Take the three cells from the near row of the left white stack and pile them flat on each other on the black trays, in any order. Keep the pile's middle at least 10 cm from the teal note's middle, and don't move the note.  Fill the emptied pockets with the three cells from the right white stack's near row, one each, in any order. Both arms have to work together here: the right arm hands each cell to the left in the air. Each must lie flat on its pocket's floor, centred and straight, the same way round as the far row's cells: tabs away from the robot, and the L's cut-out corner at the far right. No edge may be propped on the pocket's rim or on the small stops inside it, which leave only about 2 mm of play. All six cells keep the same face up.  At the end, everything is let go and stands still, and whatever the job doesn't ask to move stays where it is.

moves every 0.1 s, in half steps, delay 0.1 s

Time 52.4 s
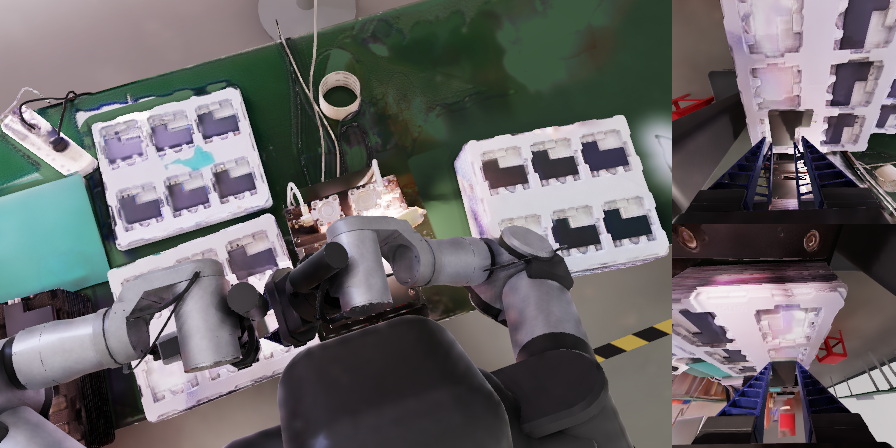C574 R468737272453587482536500407038e564704290 L462734269497600498466501594053e401664245

L494510500500502502468
L498504500500502500468
L500500502500500500481
L500500500500500500485
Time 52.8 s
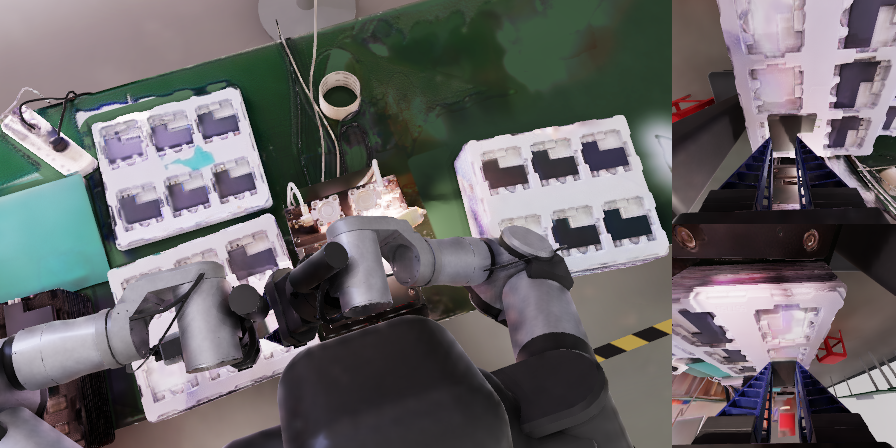C574 R468737271453587482536499407038e564704290 L462736269497600498467501594038e401663245

L500500500500500500485
L500500500500500500485
R500500500500498500514
R500500500500498500514
R500500500500500500510
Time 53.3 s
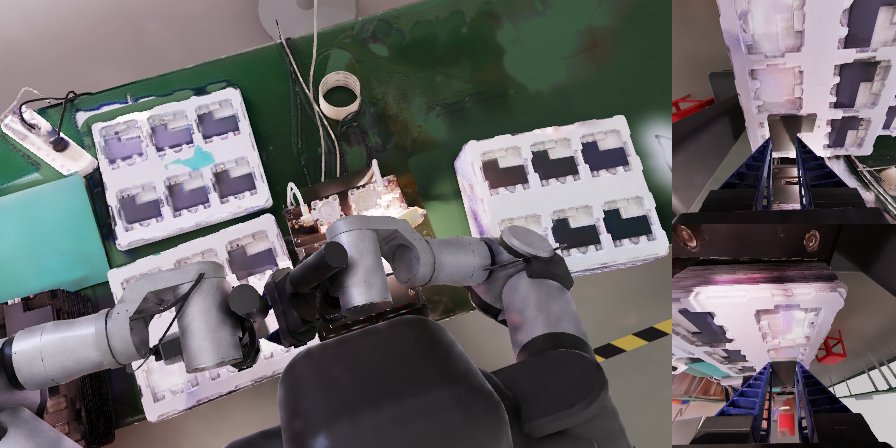C574 R468737271454587481536500407049e564704290 L462736269497600498467501594038e401663245

hold
hold
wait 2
R518498505
R537496512
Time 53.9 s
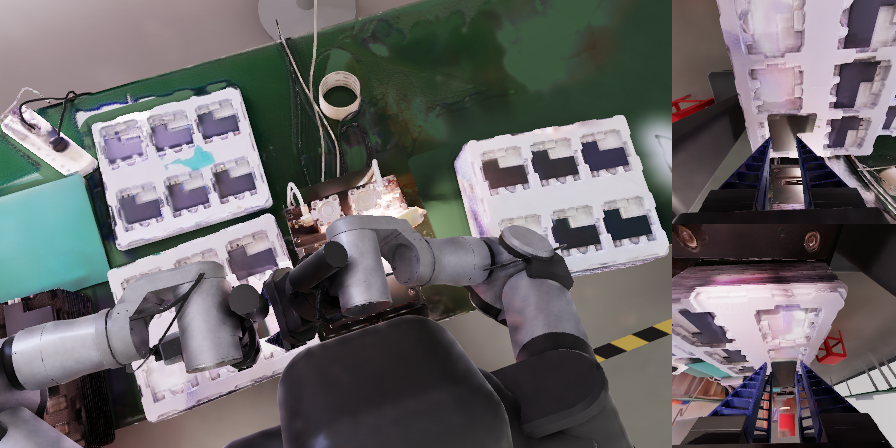C574 R468737272454587481536500407050e565703290 L462736269497600498467501594038e400662245

R557494511498504498500 L486502493500498498490
R566490507494506496500 L473504487502498496490
R554492503494504496500 L473504487
R554492505494506494500 L469506483502500494490
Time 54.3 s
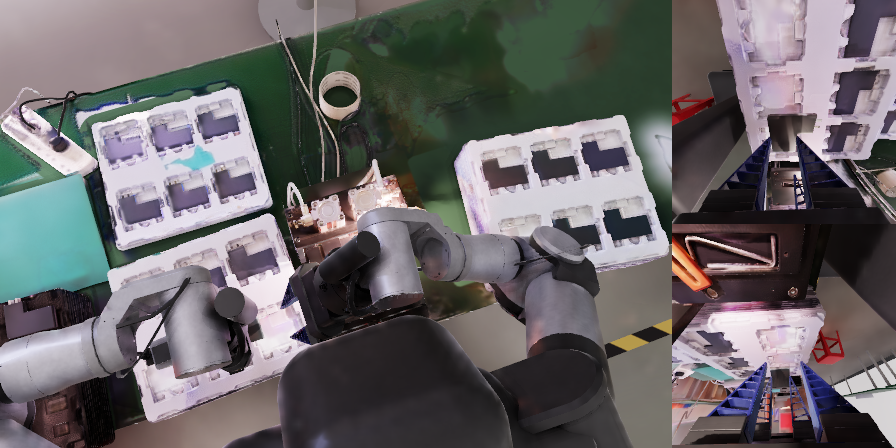C574 R479736273455587480534497406050e575702289 L458737267498600498466501594038e397661240

R566490501490506494500 L459508480504500492490
R564490503492506494500 L457508478504498494490
R564492505494506494500 L463506480502498494490
R568490505492506496500 L463506482502498494490
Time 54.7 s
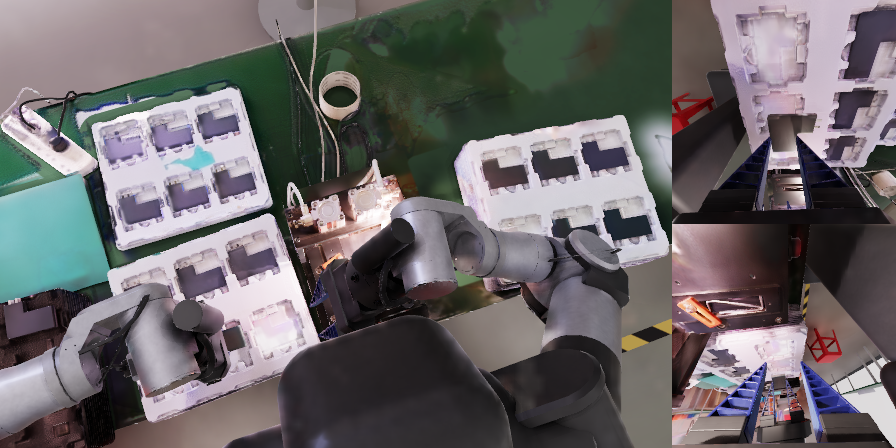C574 R492734274457587477531490405050e586700288 L450738264503600501466500594038e392657227

R564492507494506496500e565470487 L465506482502498494490
R563494511496506496500e565466483 L469506481
R569496515496504496500 L469506483502498496490
R565498515 L473506485502498494490
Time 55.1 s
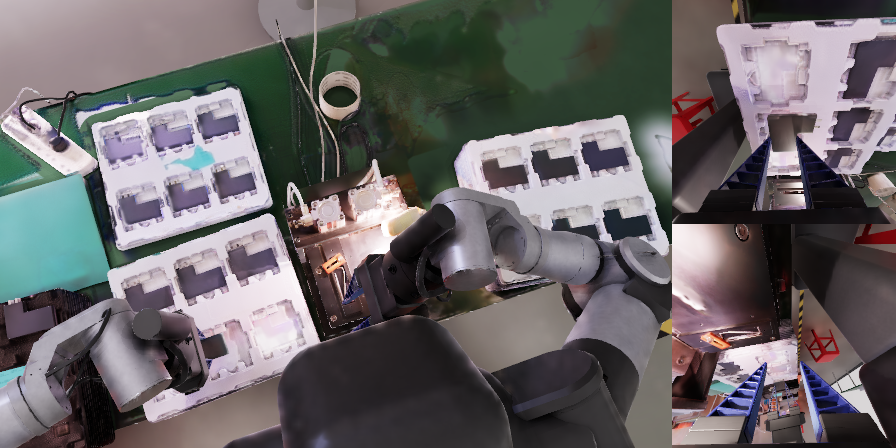C574 R506732275459587474527485405050e599694284 L443740261507600502465500594038e389652216

R563498517498502498495 L475506485
R565498519498502498495 L475506487502498496490
R561500523 L477506489
R563502523 L477508487
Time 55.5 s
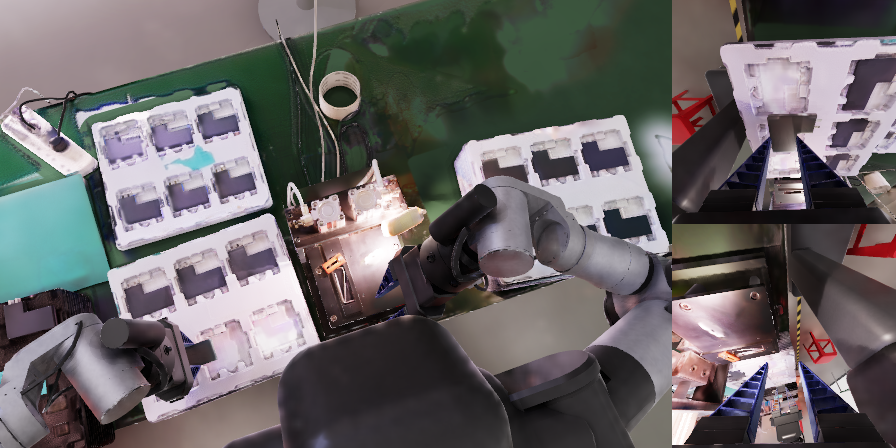C574 R519731279460588473527483405046e610687277 L438740258510599504465500594038e389647208

R567502525 L481508487
R563502523 L483508487
R563500523 L485508489500500498490
R567500525 L485508489
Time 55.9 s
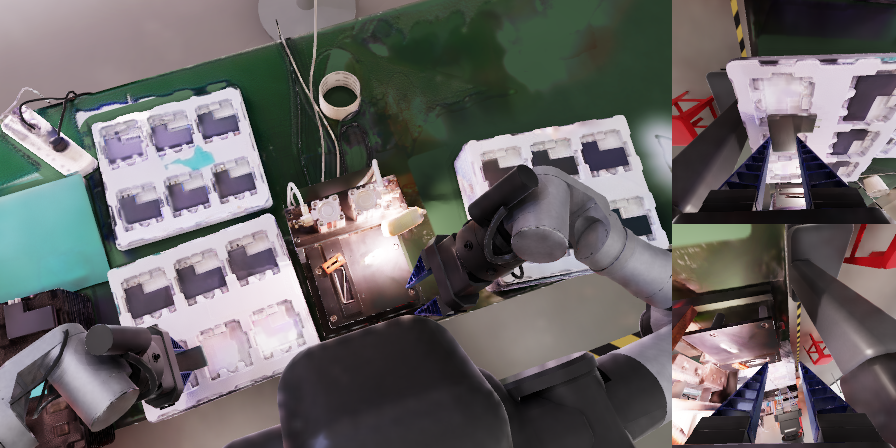C574 R532731283460587473527483405046e619682270 L435742256511599504465500594038e389644204

R565502525 L485508489
R563502523 L489508488
R567502523 L490508490
R565502523 L490508490
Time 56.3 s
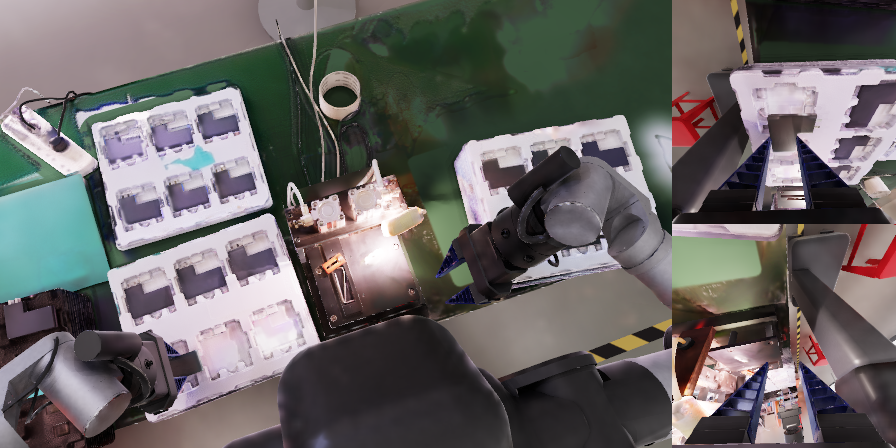C574 R545731288460588473527483405046e623678263 L432743254511599504465500594038e389642202

R565504525500504498500 L490508492
R567504525502504496500 L490506492
R563504523e515466483 L490506492
R561506525504502496500e515462485 L492506494
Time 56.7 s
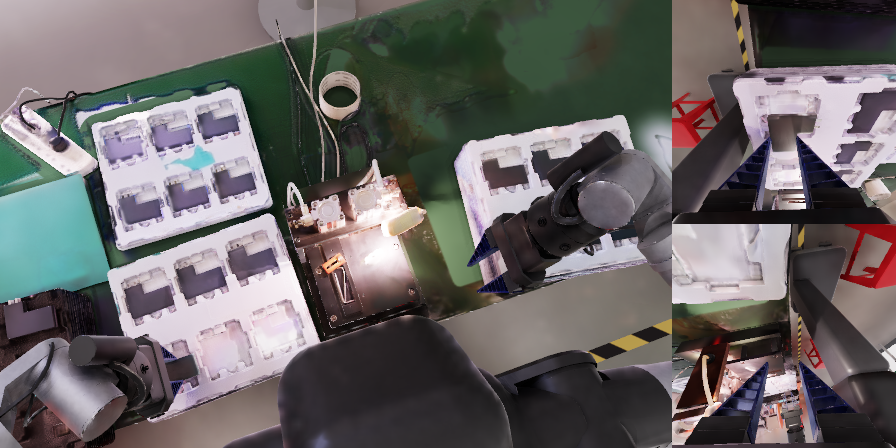C574 R559732293461588474526484405046e625675258 L431745252511599504465500594038e390641201

R567510527506504494500 L492506494
R563508525506504496500 L492504494
R563508525506504496500 L492504494
R565508527506504494500e508476490 L494504494
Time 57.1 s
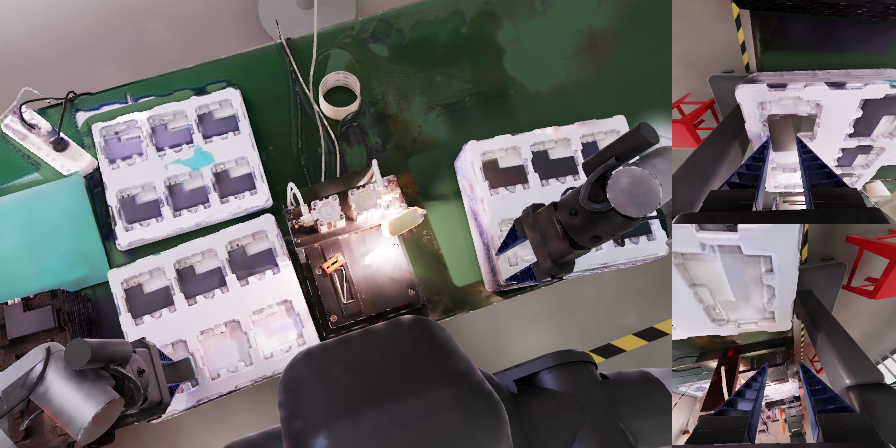C574 R573734299464591480525488404046e628669256 L429746251511599504465500594038e390640200

R561508523506504494500e508472494 L494504494
R563508525506504494500 L496502498
R565510525506504494500
R561508525506504494500
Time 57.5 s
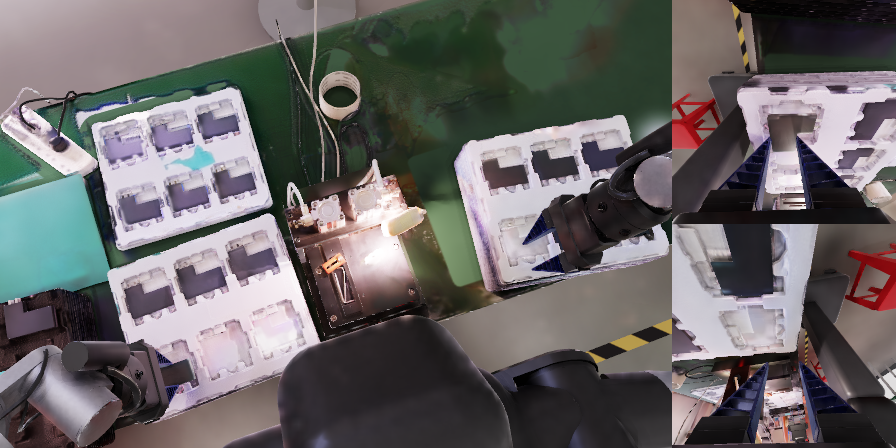C574 R584735303467593484523491403046e629666255 L429746250511599504464500593038e390640199

R561508523506502496500
R567508525506502494500e502480502
R563506523506504494500e502478504
R555506521506504496500
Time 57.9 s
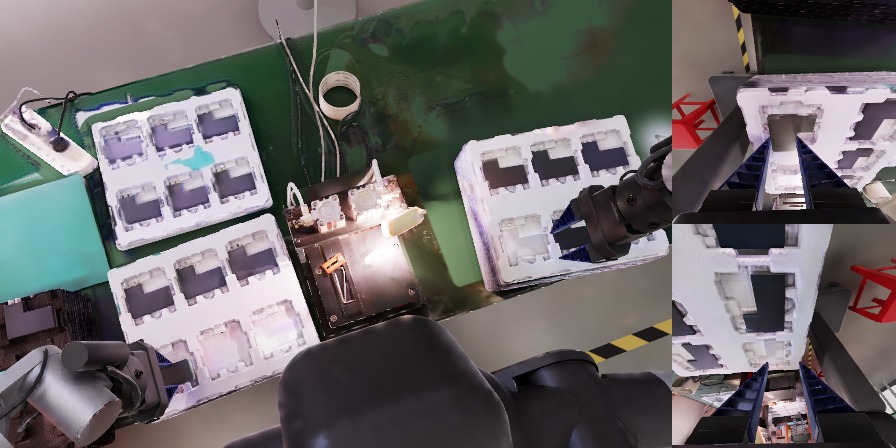C574 R597737309470595489522495403046e629664255 L428746250511599504464500593038e390640199

R549508518504504496500
R541506516
R533504514504502498500
R527504511
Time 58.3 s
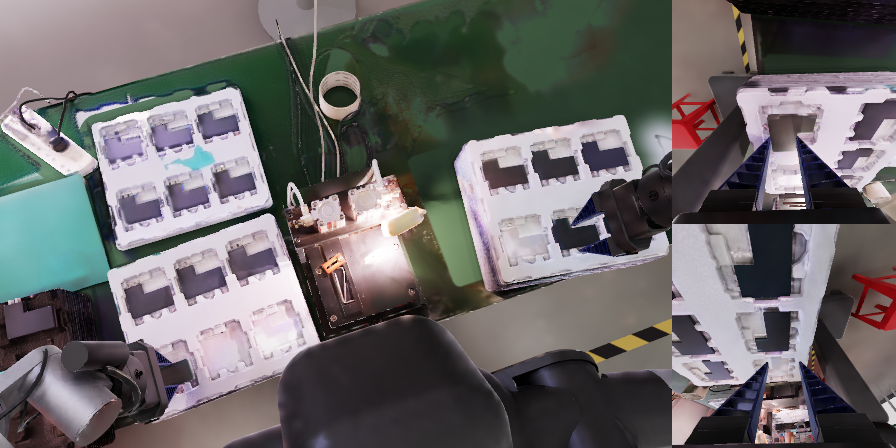C574 R606738312472596492520498402046e629663256 L428746250511599504464500593038e390640199

R516502505
R512502503500502498500
R512502505e500488504
R514502505502500498500e500488504
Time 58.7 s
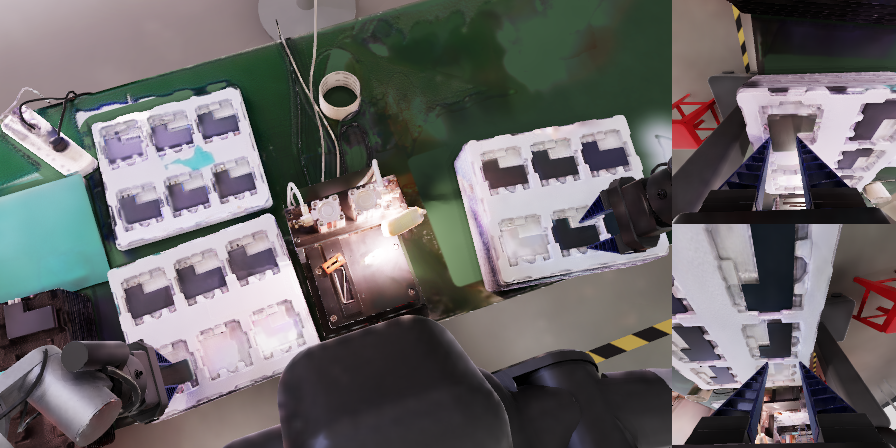C574 R609738314473596494520499402046e629663256 L428746250511599504464500593038e390640199

R516502503
R514504503
R514502505
R508500502
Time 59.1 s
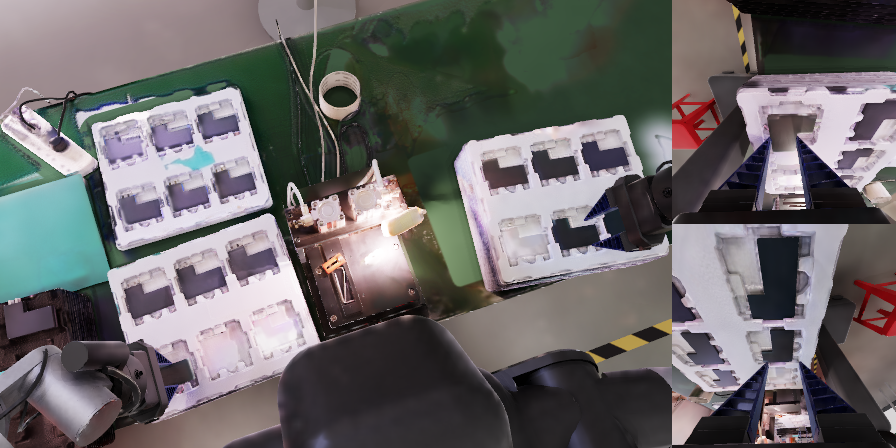C574 R612739315474596494520500402046e629661257 L428746250511599504464500593038e390640199

hold
hold
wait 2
R512512501 L498510500
R520524505 L498518500500498502490
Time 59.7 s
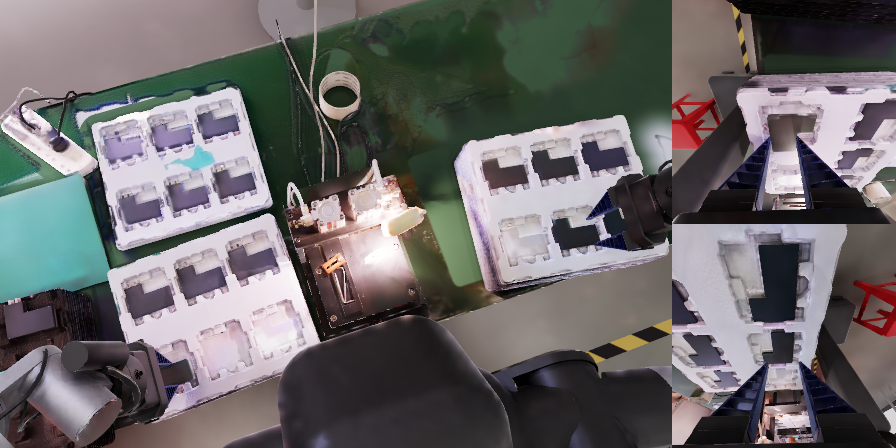C574 R613739315474596494520500402046e629661258 L428746250511599504464500593038e390640199

R516518503 L500514498
R510516504 L504508498
R510518504502500498500 L504508498500500498490
R510520504 L504510498
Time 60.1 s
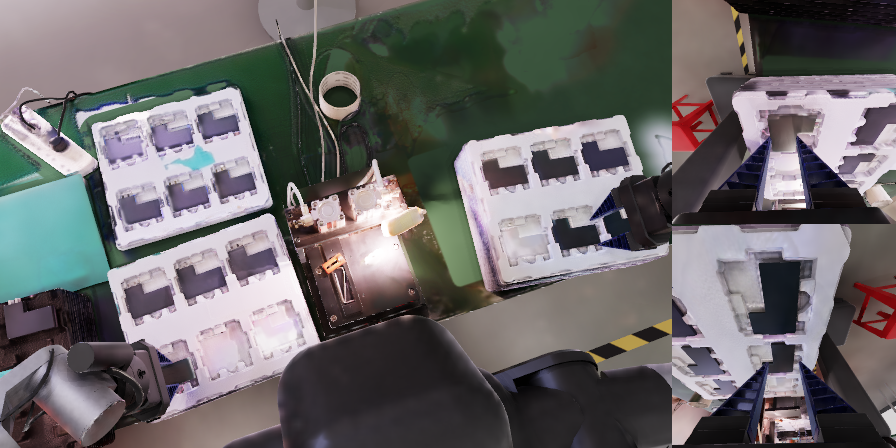C574 R616742316475597494520500402046e628663259 L428749251510599504464500593038e390642200

R506514502 L502508500
R504512502 L502506500502500494490
R502512500 L502504498504500490490
R500514500 L502504498504498490490
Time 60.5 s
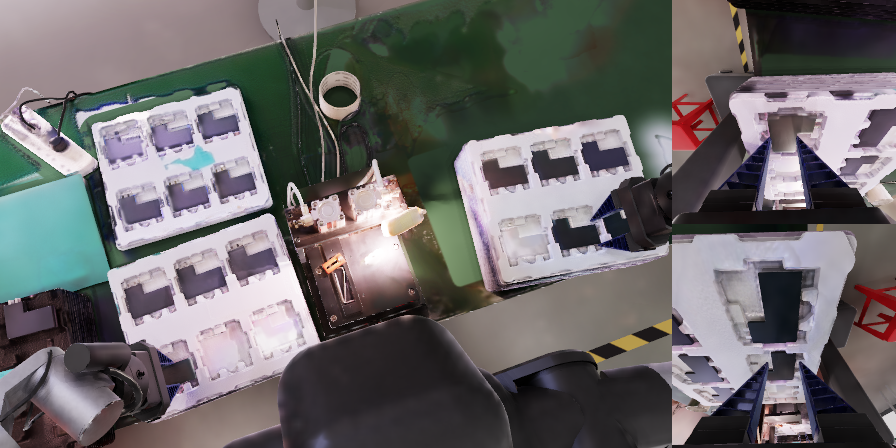C574 R617745316475597495520500402046e628664260 L428750251513599505464500593038e390642200

R500512500 L502504498502498494490
R500512500 L502506498504498490490
R500512502 L502506498505500486490
R500508500 L500504498504498490490
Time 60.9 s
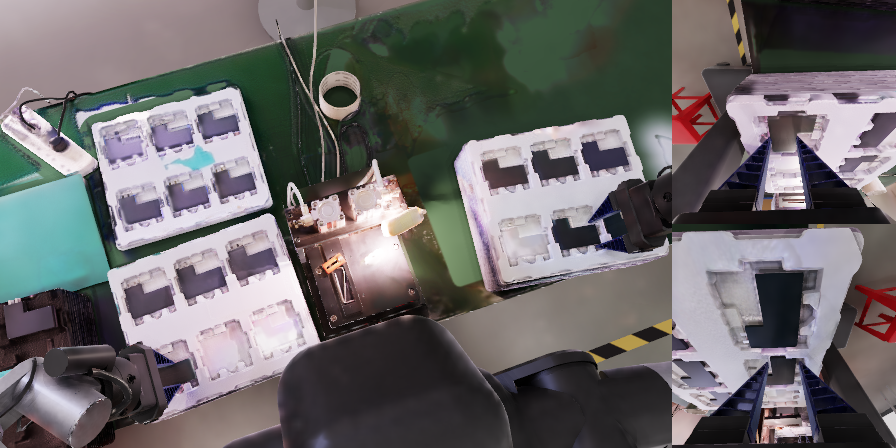C574 R617747316475597495520500402046e628665260 L428751251520598508464499593038e390640198

hold
hold
hold
hold
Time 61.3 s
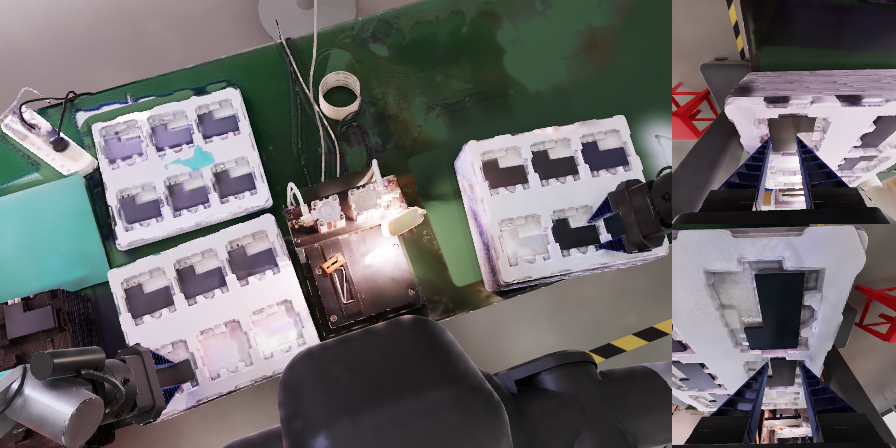C574 R617748316475597495520500402046e627666260 L428751250523597509464500593038e390640197

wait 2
R500500500500500500477 L500500500500500500514
R500500500500500500477 L500500500500500500507
R500500500500500500485
R500500500500500500486
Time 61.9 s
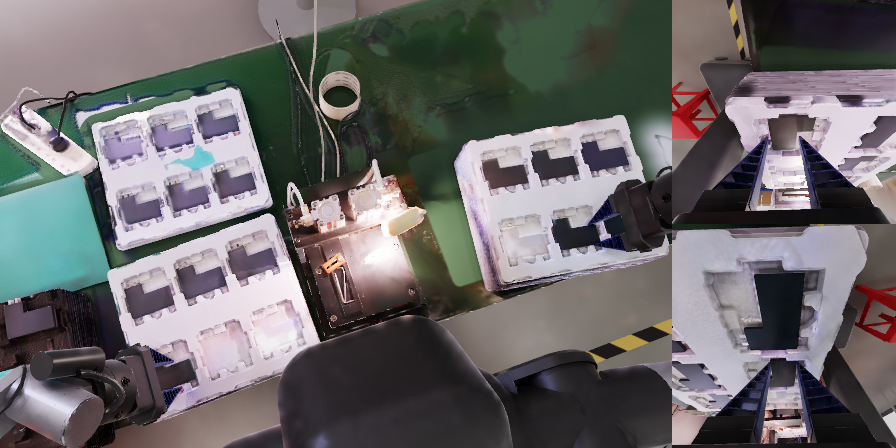C574 R617748316475597495520500402038e627666260 L428751250523597509463500593045e390640197

R500500500500500500486
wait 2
R500490500 L500488500
R500478500 L500476500
R494466500500500502490 L506462508
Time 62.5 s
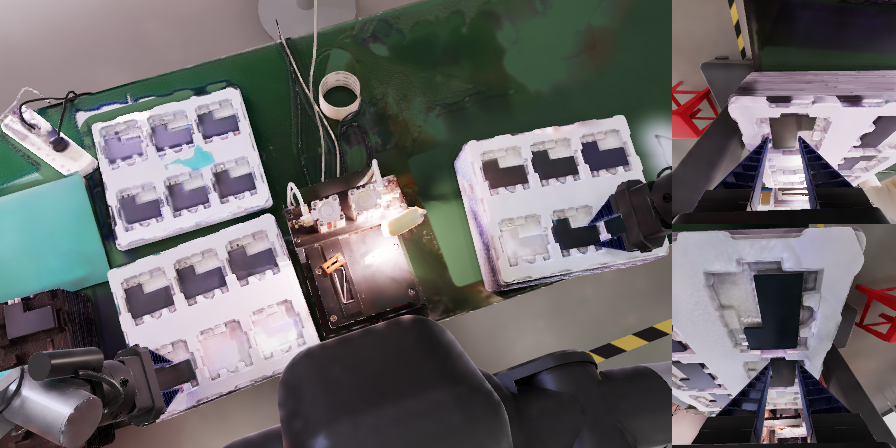C574 R618747316475597495520500402038e628665259 L428750250523597509463500593044e391639197

R490460498 L515452513
R465462490498498508490 L527452525500502500509
R443468481497496516490 L538456532500502500509
R449478482497496514490 L535466530502502500506
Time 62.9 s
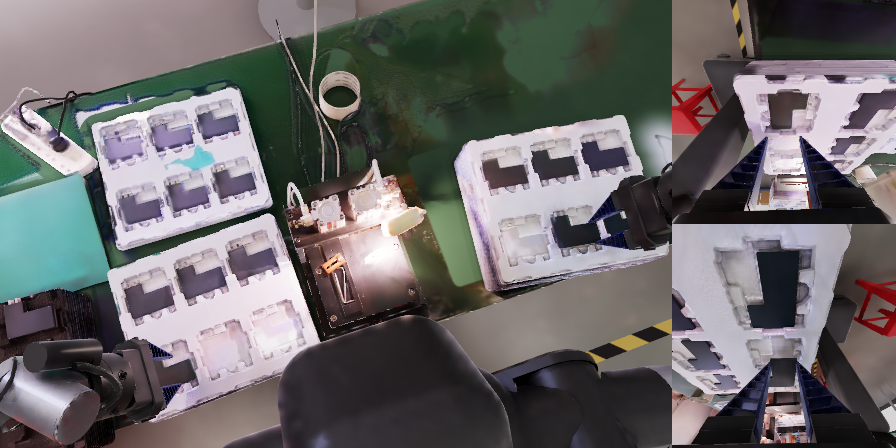C574 R612740315470595494520500402038e628663258 L432741253523597508462501593050e391636196

R447484480496498510490 L531470525
R437486479497498512490 L531472523
R435488477499496512490 L533472524500502502500
R435492477498496510490 L533478522498502506500
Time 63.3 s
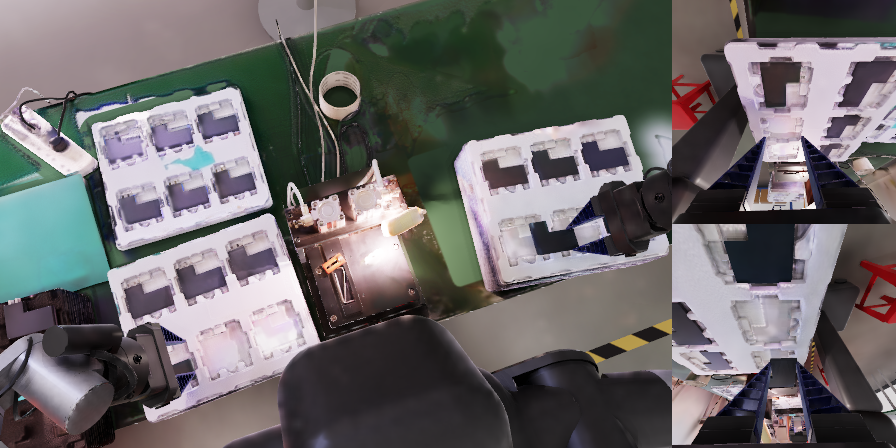C574 R599736310461592491522500402038e629664254 L439735259522597508462501593053e390639201

R431496477498496508490 L533482520500504508500
R433498477498498508490 L535484518500504506500
R433498475498498508490 L531488515498502506500
R431500475498498508490 L529490515498502508500
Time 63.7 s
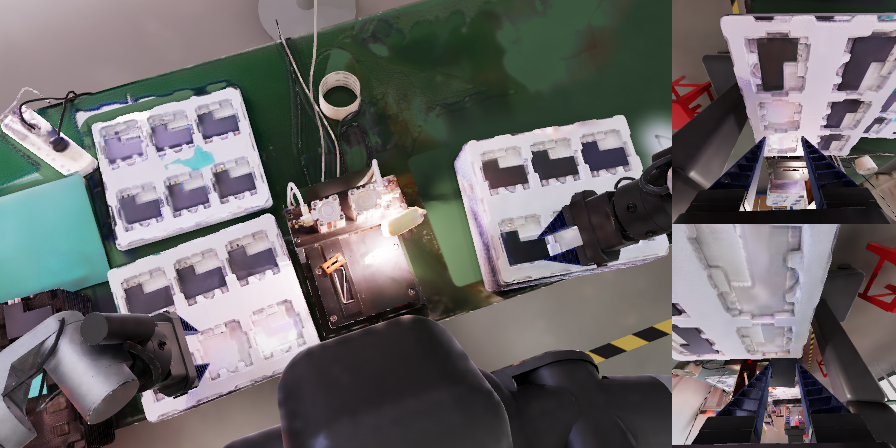C574 R587736306457590490523500403038e629666252 L444732262518598507463500593053e389644208

R433498475498496508490 L529492513498502508500
R433500473498496508490 L529492513498502508500
R431500475498498508490 L525492511498502508500
R433500475498498508490 L523494511498504506500
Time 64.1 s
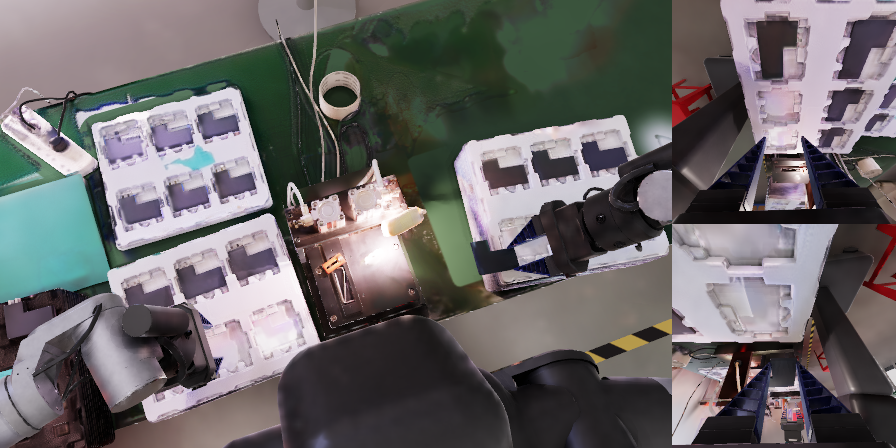C574 R573736301452587488524500403038e629668250 L450731264512599505462500593053e389649218

R433500475498496508490 L520496509498502506500e510528544
R431498475498496508490 L518496509498500506500e510526542
R431498477498498506490 L518494509498500506500
R431498475 L515494511
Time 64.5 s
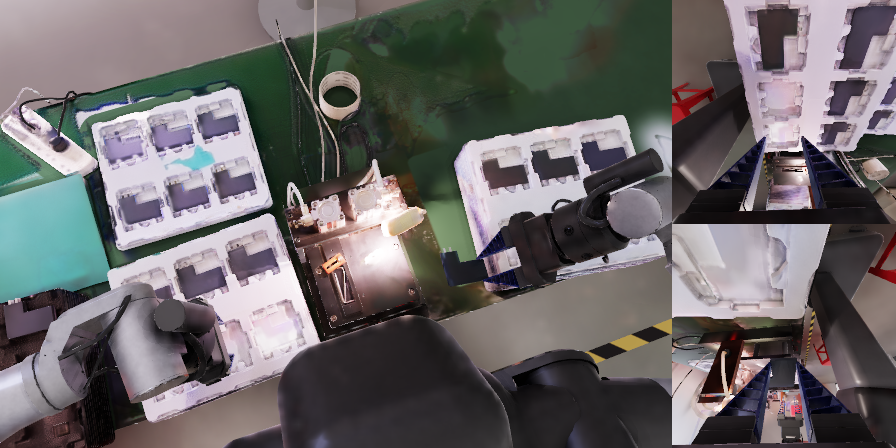C574 R560736296448584487525500403038e628671250 L454730265508600502463501593053e391654227

R431498475500496504490 L512496509500502504500
R433498475 L512498507498500506500
R433500475 L512498507
R429498473 L510496508500500504500
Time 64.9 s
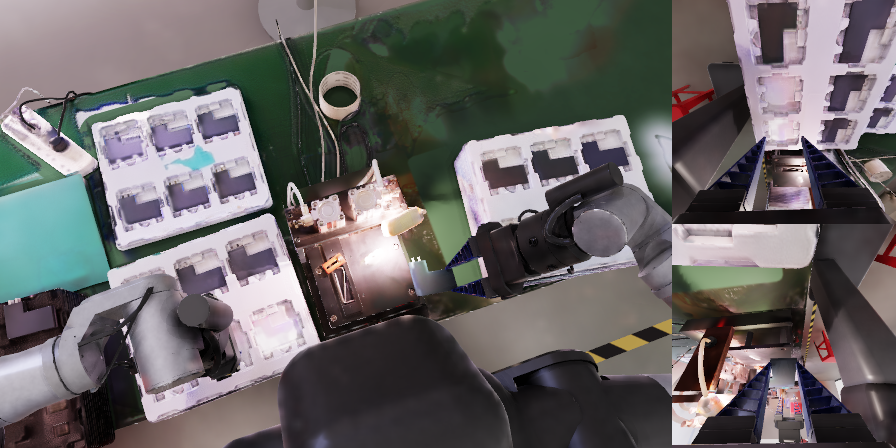C574 R546736292446583486525500403038e627673252 L457729266505600501463501593053e394656234

R431498473 L508496508498500504500
R433498475 L510498508
R431498473 L508498506500500504500
R431496473 L508498504
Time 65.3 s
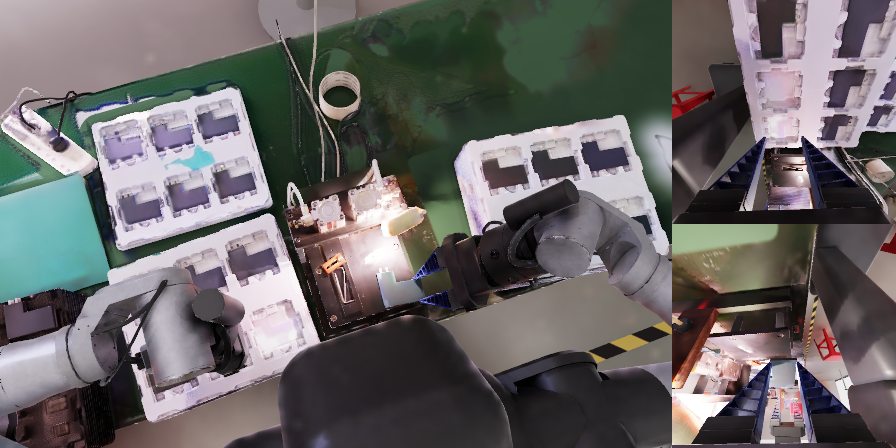C574 R532736287446583486525500403038e625676258 L459729268503600500463501593053e396657238

R431496473 L508498506500502504500
R431496473 L506498504
R433496473 L506498506498500502500
R431498475 L504498504
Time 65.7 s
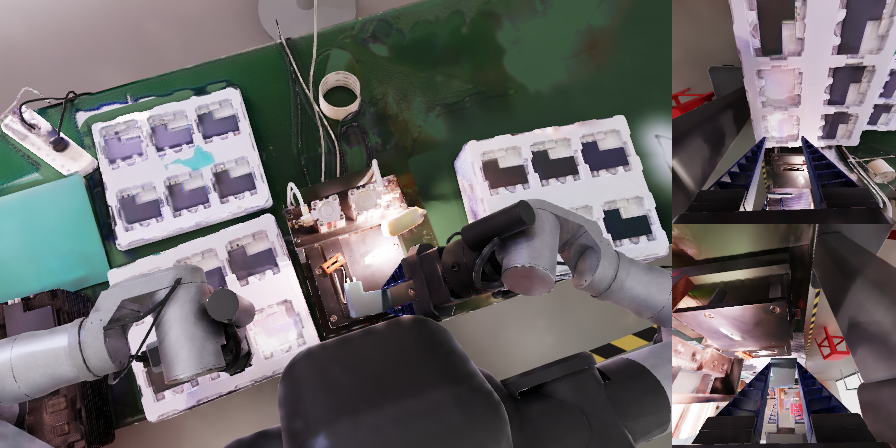C574 R517736282446583486525500403038e618684268 L461728268500600500464501593053e398657242

R429498477
R431498477500496500490
R431500479500494498490 Le500486500
R429500481502492498490 Le500486500
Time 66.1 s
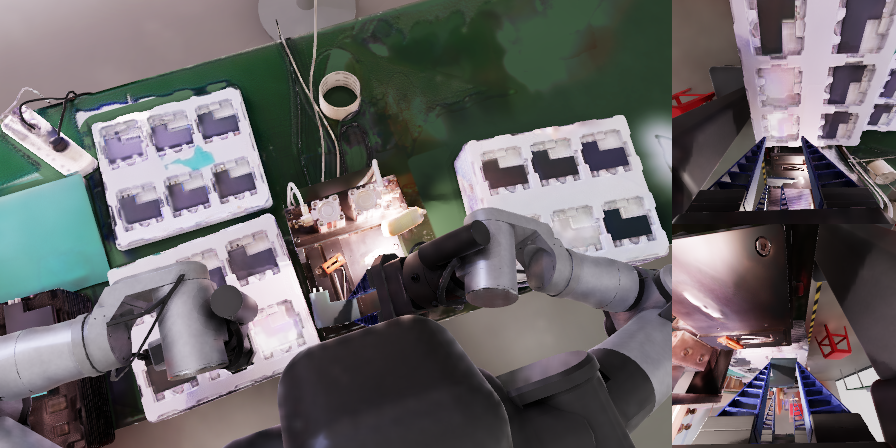C574 R504736278447583486526500403038e608692275 L461728268500600499464501593053e398657243

R431500483502494498490
R431502485500494498490
R431502487502492498490
R431502489502494496490
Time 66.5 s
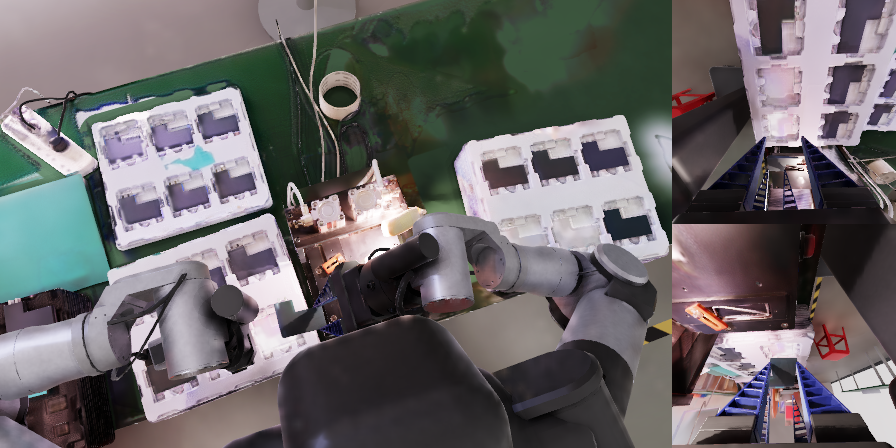C574 R488736275449584484530500405038e589700284 L461728268500600499464501593053e398656243

R437502489502494496490
R445504491502494496490
R458504494
R466502496500496498490
